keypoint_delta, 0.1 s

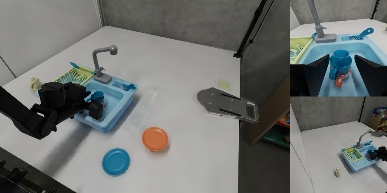R -206 455 451, 42 34 84, 88 7 -47, 55. Camera 576, 1 71 71, 100 -1 0

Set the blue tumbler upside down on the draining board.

R505503510494501502503502498
